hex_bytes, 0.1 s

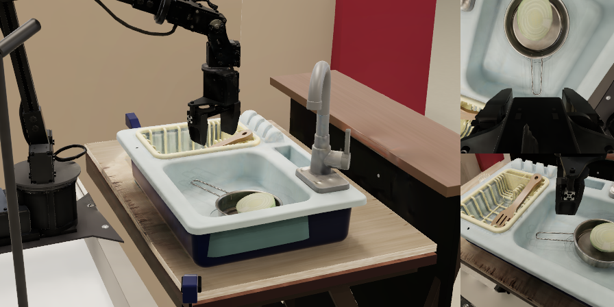R -22 407 1104, -1 100 2, -69 1 -73, 55. Camera 560, 0 37 93, 100 -1 0

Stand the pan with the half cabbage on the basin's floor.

done
